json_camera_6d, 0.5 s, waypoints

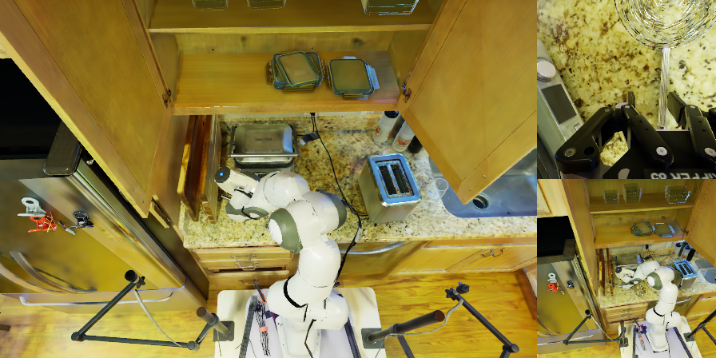R -69 103 1492, 29 35 89, -44 88 -20, 40. Camera 1414, 0 -51 -86
{"arm": {"position": [-0.069, 0.103, 1.492], "rotation": [0.852, 0.329, -0.407, -0.435, 0.878, -0.201], "gripper": 0.040}}

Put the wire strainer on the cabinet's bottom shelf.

{"arm": {"position": [-0.081, 0.138, 1.538], "rotation": [0.868, 0.333, -0.369, -0.424, 0.883, -0.201], "gripper": 0.040}}
